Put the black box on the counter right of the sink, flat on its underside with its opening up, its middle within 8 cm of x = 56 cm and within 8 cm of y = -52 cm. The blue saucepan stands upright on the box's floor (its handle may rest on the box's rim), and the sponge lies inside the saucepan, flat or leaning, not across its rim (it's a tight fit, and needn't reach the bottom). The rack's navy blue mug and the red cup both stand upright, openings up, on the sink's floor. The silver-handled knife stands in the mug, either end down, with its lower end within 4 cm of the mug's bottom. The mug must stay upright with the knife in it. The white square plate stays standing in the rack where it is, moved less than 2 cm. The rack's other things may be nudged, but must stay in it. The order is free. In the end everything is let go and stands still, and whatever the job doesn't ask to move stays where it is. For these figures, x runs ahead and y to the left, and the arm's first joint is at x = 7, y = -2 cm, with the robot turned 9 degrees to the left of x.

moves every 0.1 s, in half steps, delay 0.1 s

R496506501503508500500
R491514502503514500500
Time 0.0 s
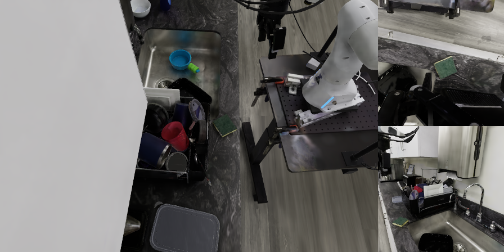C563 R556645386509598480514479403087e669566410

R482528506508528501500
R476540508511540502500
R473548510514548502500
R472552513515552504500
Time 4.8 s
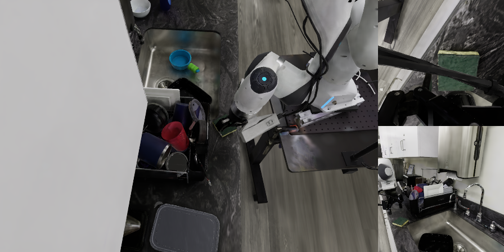C563 R538714360491599515413500451087e606565396

R498530507
R496550508500502500500
R496562505
R497564502496504498500
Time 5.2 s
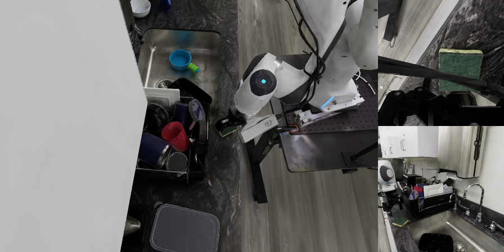C563 R537720363491598517412500452087e602567397

R497556500496504498500
R495546496
R494536495
R495528494
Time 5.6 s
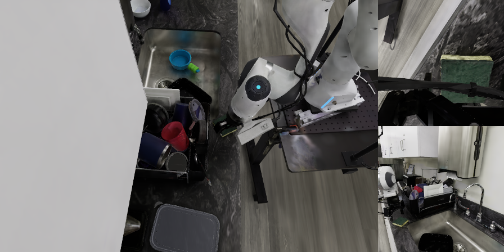C563 R537727364492598516412501453087e595570397

R496522495
R496520495
R499516496
R499516496
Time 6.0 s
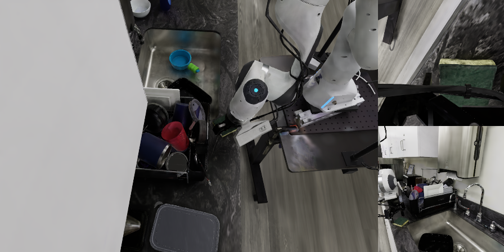C563 R536730364492598516412501453087e592573397

R499516496
R499512496
R498506494
R500502493
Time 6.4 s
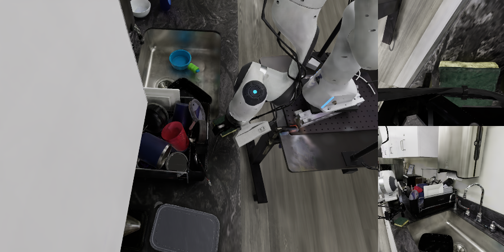C563 R536732364492598516412501453087e590574397

R500500493
R501500494497500500460
R501500494497500500460
R502500496498500501460
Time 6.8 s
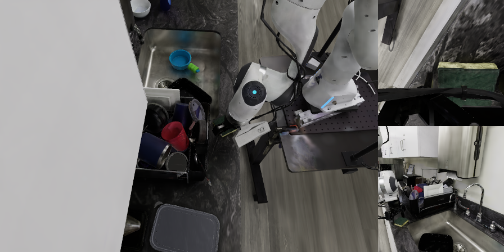C563 R536732364492598516412500453074e590574397

R502500496498500501460
R502500499500500500460
R503500500500500500460
R503500500500500500460
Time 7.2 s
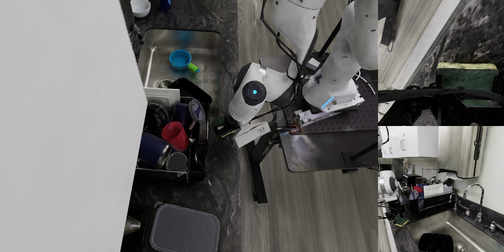C563 R536732363492598515412500453062e590574397

R503500500500500500460
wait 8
R505482504
R509466508
R513432538501488494490
R518402567500476490490
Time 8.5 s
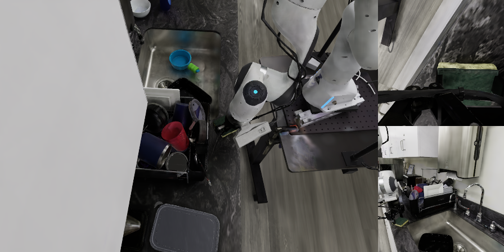C563 R537731363492599515412500453062e593572398

R515386594502464486490
R515384611505456484490
R520402600508450481490
R523420580507446480490
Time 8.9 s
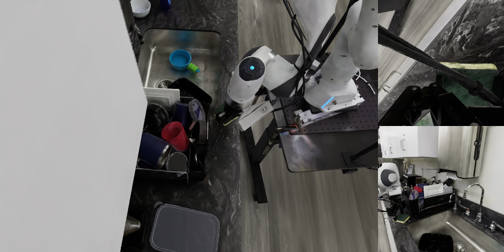C563 R537717375497599512422506438062e605565400

R522440556506444478490
R520454543505444476490
R514464535505446476490
R509470528504446475490
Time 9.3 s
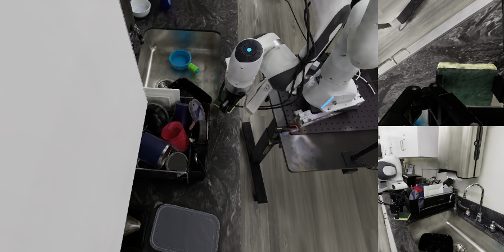C563 R539710383503599516445515418062e615562398

R500472527502446473490
R493474530502448473490
R484476539501448472490
R478480547501448472490
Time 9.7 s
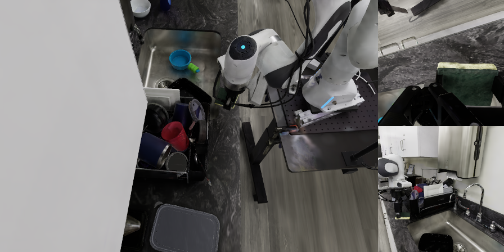C563 R539708386508598520467521408062e615562399

R465486564500446470490
R455492576500446470490
R449498586500452473490
R444504589498456474490
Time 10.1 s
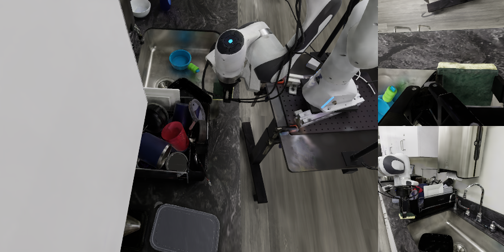C563 R534706396514596524493525403062e611563401

R445506586498460477490
R443506585499464478490
R443506585499466478490
R443504585500468480490
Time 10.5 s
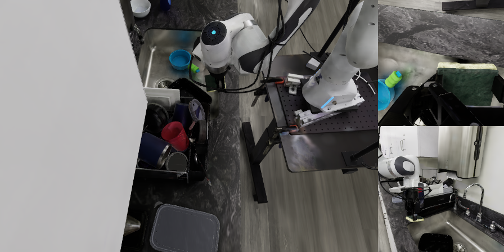C563 R526707411517595528515525404062e604566407

R454502565500476483490
R455504566500476483490
R453504570500474483490
R448502581498470481490
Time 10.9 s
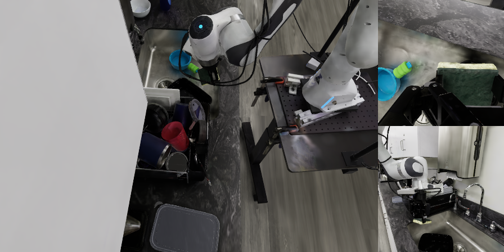C563 R521708419518593530525525407062e599569410

R456502568498476484490
R456504571498476484490
R452504573498474484490
R448504581498472481490
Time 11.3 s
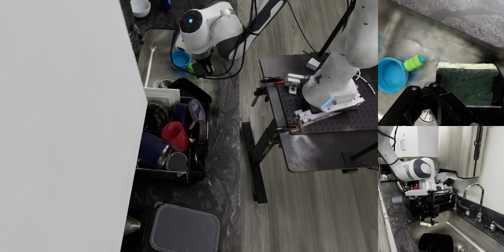C563 R515708430519592533537524411062e594572414

R456504568498478484490
R456506571498476484490
R452506573498474481490
R449506583498472481490
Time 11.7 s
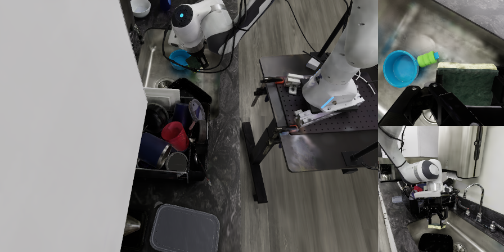C563 R509709440520591536549523416062e590575417

R456504568498478484490
R454506572498478484490
R454508575498476484490
R448508584498472481490
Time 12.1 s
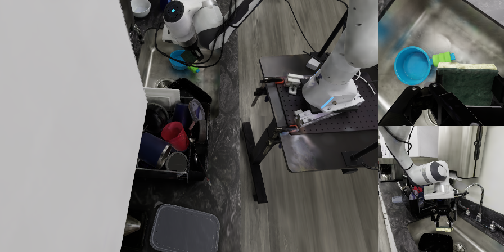C563 R502709450520590539559521422062e586580421

R457508570498478484490
R456510571498478484490
R454510575497476482490
R449510583498472481490
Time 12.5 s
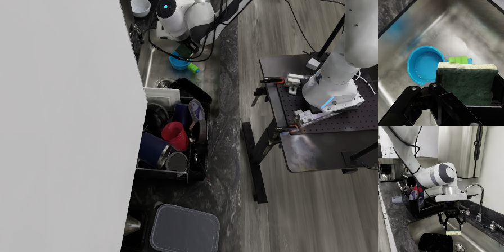C563 R496710460520588543569518430062e582584424

R457510570498478484490
R458522571497476482490
R458532571497474482490
R454540579497470480490
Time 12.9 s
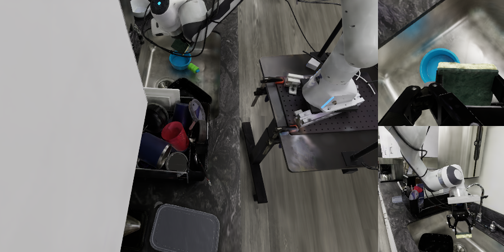C563 R490712470520587546578514439062e577590427

R464534565497476482490
R469552556495478484490
R473568548496476485490
R475578544498474484490
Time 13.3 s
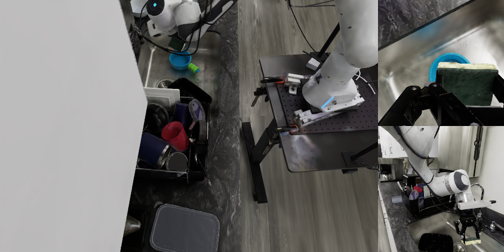C563 R486718478520585549586509449062e573598430

R478570537498478487490
R479568528496480488490
R481560522496484491490
R483552518497486492490
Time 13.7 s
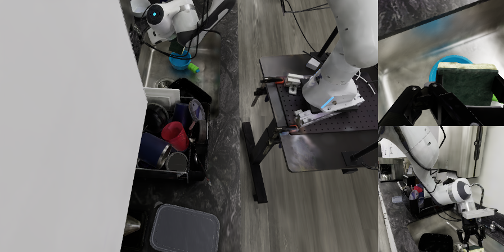C563 R484727482520584551591504458062e569605432

R484546515498486494490
R487540512498488494490
R488534511496490495490
R490530510496492495490
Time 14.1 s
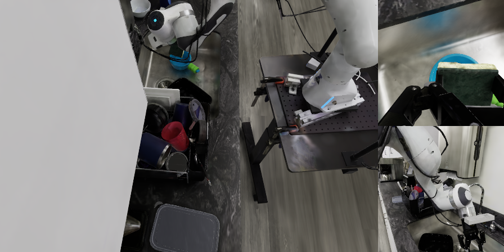C563 R484734483519584551593502463062e568609433

R488526511496492495490
R490526510498492497490
R490526510499492496490
R492522509498494497490
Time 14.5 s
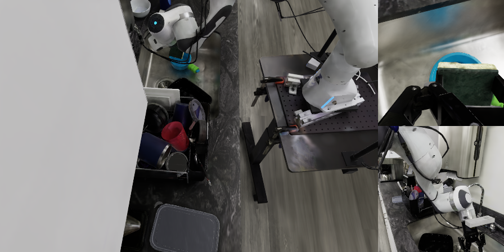C563 R483736484518583552594501465062e567611433

R493516508498494497490
R492512506
R493508508
R495506506
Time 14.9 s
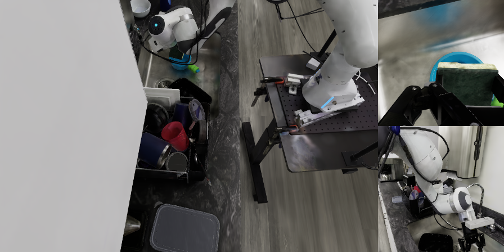C563 R483737484518583552594501466062e566612433

R495506506
R496506505
R497506502
R498506501
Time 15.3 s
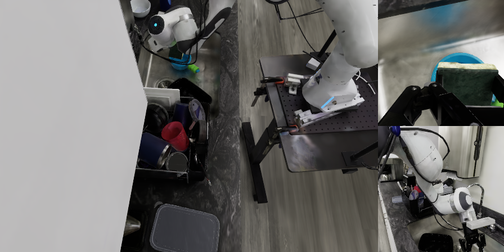C563 R482738485518583552595500468062e566613433

hold
hold
hold
R503498498
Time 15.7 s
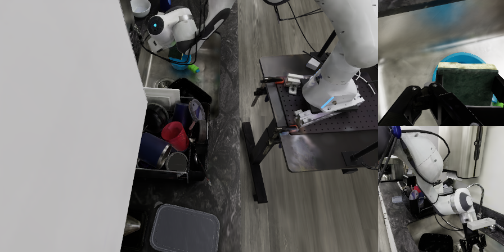C563 R482738485518583552595500468062e566614433

R503498498
R505498496
R503498498
R504498499
R504498499
R503498500
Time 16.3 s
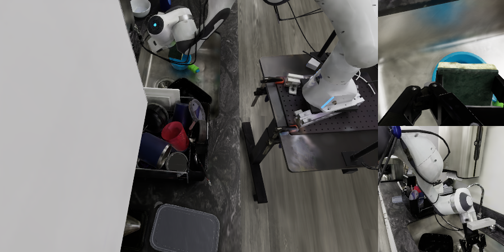C563 R482739485518584551594500467062e566614434

R503498500
R502498499
R503498498
R503498498
R503498498
R503498498
R503498498
R509506506
R515516514
R522536526
R526548535
R521550534
R512556526
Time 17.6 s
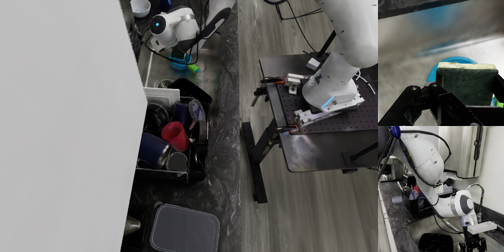C563 R486742488520584551594498466062e566615435

R500554517
R494550512
R487538510
R484534512505498504490
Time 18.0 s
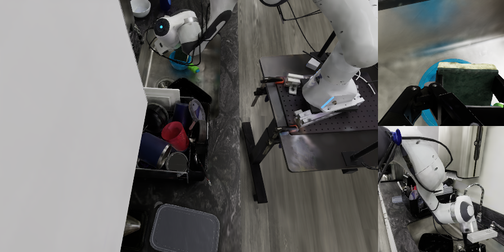C563 R489748489521585549594497466062e566618436

R482530513505498504490
R481530514506498505490
R482532513506498505490
R481532512506498505490
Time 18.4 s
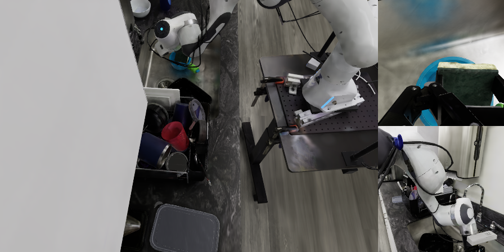C563 R489751489521585549594497466062e565620437

R481530512506498505490
R481524512508498504490
R481520512508498504490
R481516512508498504490
